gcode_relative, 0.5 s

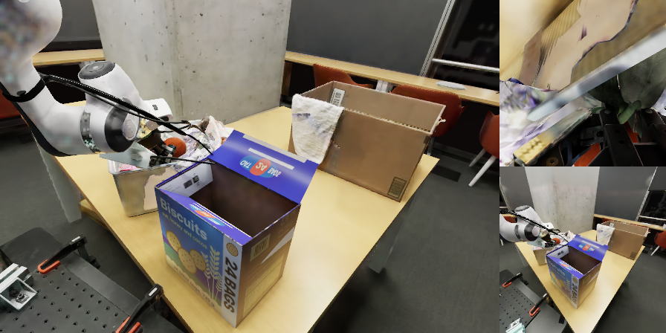R 626 140 133, 48 13 -87, -26 96 0, 18. Camera 170 -432 549, 74 44 -52, 54 -84 6

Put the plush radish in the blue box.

G91 G1 X5.2 Y-7.8 Z100.8 A2.0 B2.8 C-6.9 S0.0
